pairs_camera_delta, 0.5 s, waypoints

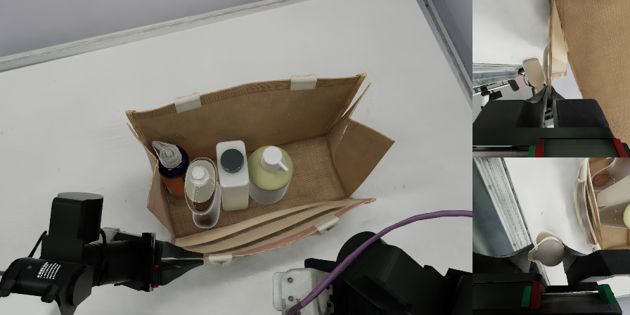R 123 215 625, -57 31 76, 0 -93 37, 62. L -67 153 677, 71 6 71, 3 -100 5, 5. Camera 818, -1 -34 -94

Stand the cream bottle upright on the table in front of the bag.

R: position x=-17 y=-7 z=-10 rotation rx=+1.4 ry=-4.5 rz=+0.0 grip=-41 | L: position x=-6 y=+2 z=+23 rotation rx=-2.0 ry=-4.1 rz=-0.8 grip=-4
